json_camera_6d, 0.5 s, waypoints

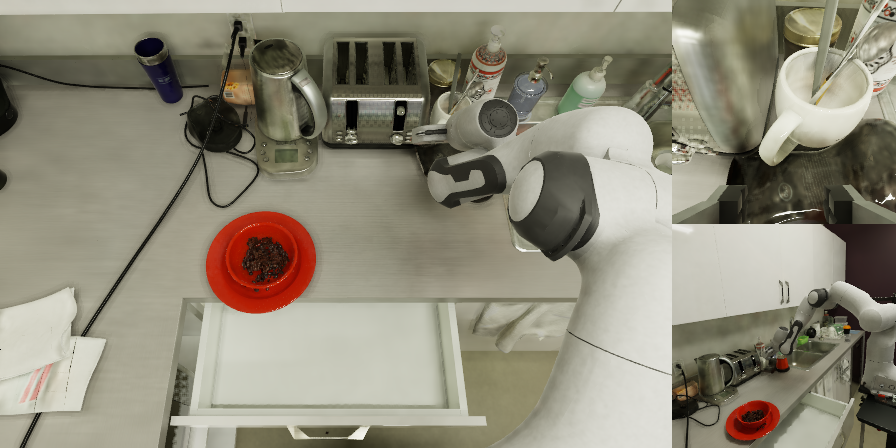R 273 -212 1038, -4 -10 99, 100 -8 4, 43. Camera 1141, -1 -45 -89
{"arm": {"position": [0.273, -0.212, 1.038], "rotation": [-0.074, -0.992, -0.098, 0.996, -0.078, 0.036], "gripper": 0.043}}

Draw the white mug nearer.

{"arm": {"position": [0.262, -0.223, 1.095], "rotation": [-0.077, -0.995, -0.069, 0.996, -0.080, 0.035], "gripper": 0.045}}
